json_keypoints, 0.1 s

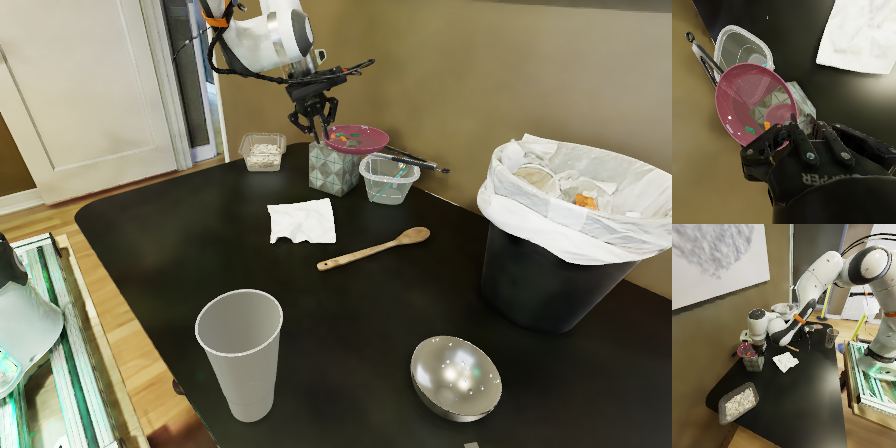R 704 227 161, 30 -11 -95, -89 33 -32, 24. Camera 127 -486 497, 56 62 -56, 76 -65 5
{"arm": {"points": [667.1, 240.7, 274.3, 722.8, 220.2, 167.8, 684.2, 234.6, 153.7]}}

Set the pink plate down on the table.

{"arm": {"points": [673.1, 239.9, 265.1, 732.1, 219.4, 160.4, 694.1, 233.3, 145.2]}}
